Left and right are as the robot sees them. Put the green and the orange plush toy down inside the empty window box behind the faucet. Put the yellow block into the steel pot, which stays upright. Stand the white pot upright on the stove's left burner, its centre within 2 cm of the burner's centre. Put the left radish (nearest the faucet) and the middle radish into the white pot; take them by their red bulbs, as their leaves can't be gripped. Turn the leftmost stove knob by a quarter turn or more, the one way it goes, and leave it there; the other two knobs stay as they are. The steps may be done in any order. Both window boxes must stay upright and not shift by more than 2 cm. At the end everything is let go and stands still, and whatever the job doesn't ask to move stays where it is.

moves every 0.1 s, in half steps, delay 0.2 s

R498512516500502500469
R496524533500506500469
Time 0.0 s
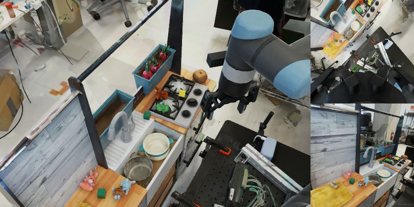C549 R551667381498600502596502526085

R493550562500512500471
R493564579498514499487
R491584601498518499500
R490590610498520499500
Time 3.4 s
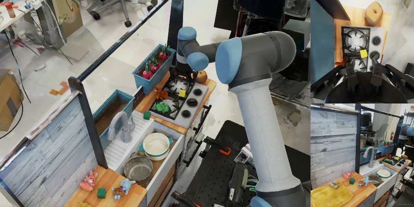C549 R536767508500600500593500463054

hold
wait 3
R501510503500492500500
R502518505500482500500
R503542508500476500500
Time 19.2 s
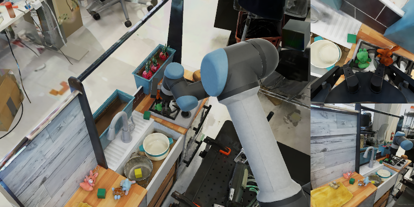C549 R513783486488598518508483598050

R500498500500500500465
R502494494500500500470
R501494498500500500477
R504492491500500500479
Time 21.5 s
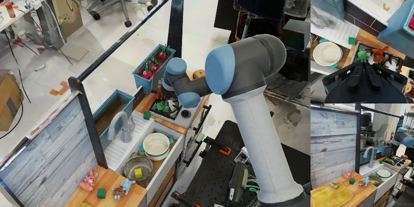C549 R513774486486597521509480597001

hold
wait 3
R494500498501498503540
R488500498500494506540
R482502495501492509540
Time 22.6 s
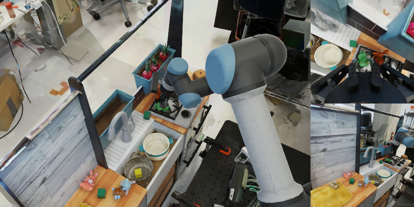C549 R510773486479595522505479598053

R492544505
R492538503
R493534502
R496522499
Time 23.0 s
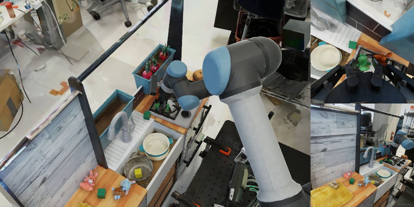C549 R508780487478595521505480598058

R496514499
R497508497
R497508497
R498508495
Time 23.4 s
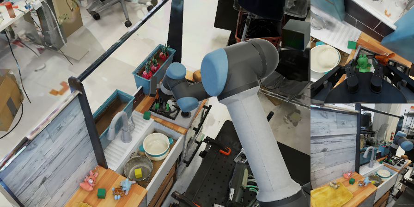C549 R508781488478595521505480598058

R498508495
R499506497
R501504498
hold
hold
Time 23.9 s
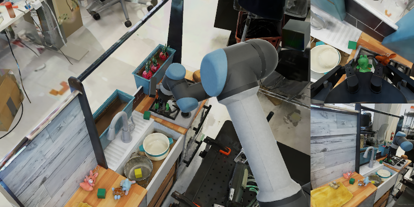C549 R508782487478595520505480598058

hold
R500500500500500500460
R500500500500500500460
R500500500500500500460
R500500500500500500460
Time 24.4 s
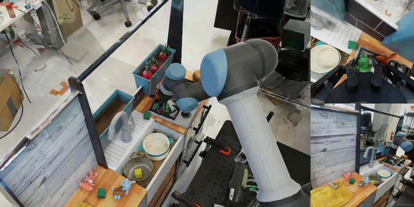C549 R508782487478595520505480598040

R500500500500500500466
R500500500500500500466
R504480495500500500466
R508458490
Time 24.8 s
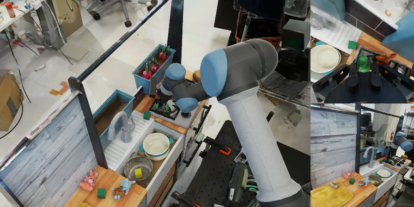C549 R508782487478595520505480598034

R509416482495502507490
R506386479489504513490
R484362475471510531490
R461356474457514545490
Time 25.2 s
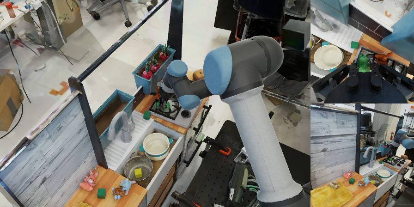C549 R509771484475595517506484598034

R442354473446520556490
R435354475445520558490
R414376467453518550490
R394396459461514541490
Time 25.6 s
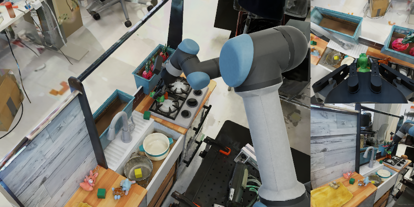C549 R500747478448585493516517597034

R369434449478508524490
R360458446488504515490
R355484442496502505490
R356492440
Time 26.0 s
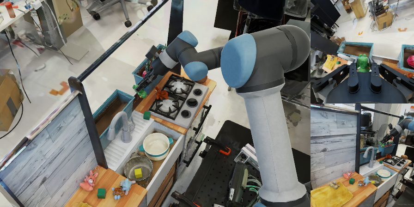C549 R479734470432572483517538591034

R369508440
R381524443
R433550457
R475568471
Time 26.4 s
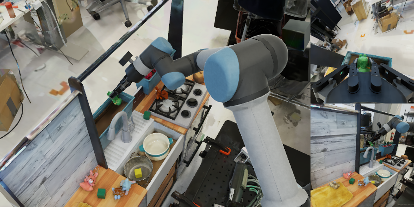C549 R455735459432571482517539591034

R507570488
R507560494
R503546499
R503540499
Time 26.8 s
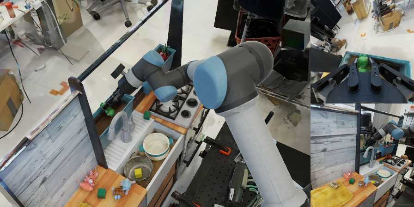C549 R452746455432571483517539591034

R502522501
R502510501
hold
hold
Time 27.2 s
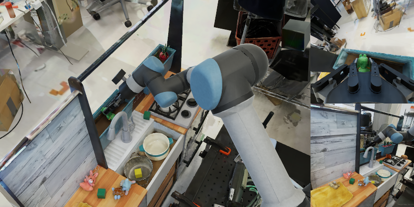C549 R452751455432571482517539591034

R501500503500500500518
R499498502500500500518
R499498502500500500518
R500498500500500500511
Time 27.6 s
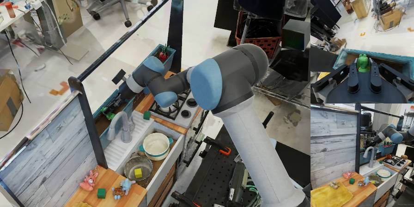C549 R452751455432571482517539591041

hold
hold
hold
R509478504
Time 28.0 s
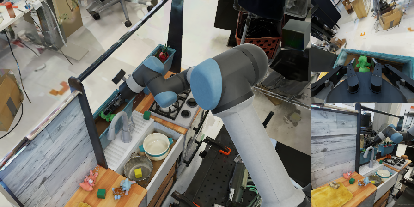C549 R452751455432571482517539591051

R517458507
R545432517
R565420527
R602442548
R622474560
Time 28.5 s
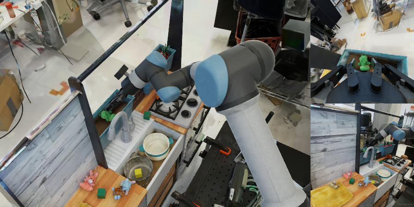C549 R459742457432571482517539590051

R638506571503502499500
R637510573501502496500
R633518577506510485500
R631522583509516476500
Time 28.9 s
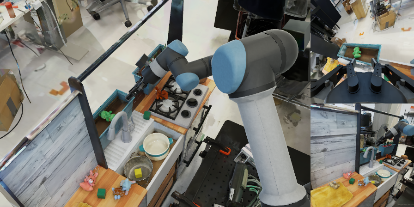C549 R481741469432572483518538591051

R624530589516528459500
R621534596518536449500
R607548600519542441500
R599558605521542441500
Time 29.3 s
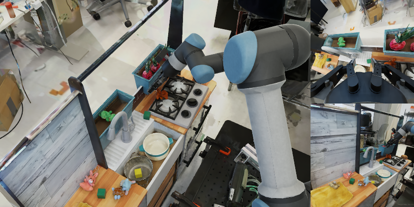C549 R504747484449586497538526589051

R557578584515530456500
R523590563511520472500
R491578533504508489500
R486558520502504494500
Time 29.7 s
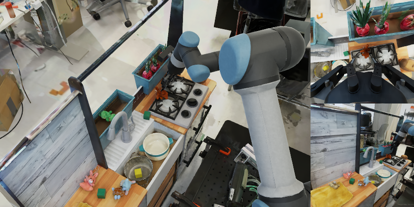C549 R517760500477596514560503580051

R489528506
R493514502
R497502497
hold
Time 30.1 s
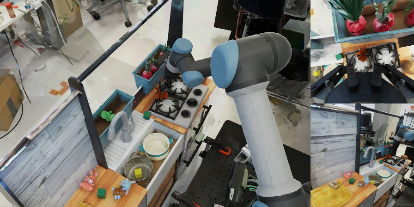C549 R515767503479597516561500579051

hold
hold
hold
R497524501505500508514
R497546503509498516514
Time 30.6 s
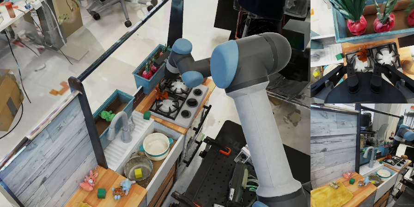C549 R515767503479597516561500579051

R491566507508498514513
R487566510504500506500
R487556510
R490542509
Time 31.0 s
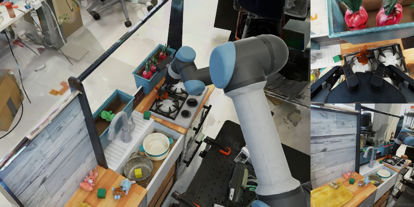C549 R513776504473594520561501579066

R493520506
R497508503
hold
hold
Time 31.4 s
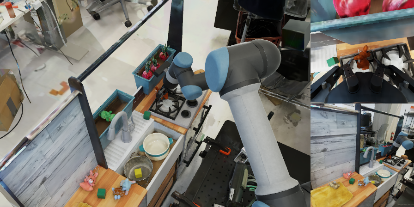C549 R512781505472594520561501579066

hold
R499500502500500500460
R499498502500500500460
R500500500500500500460
R500500500500500500460
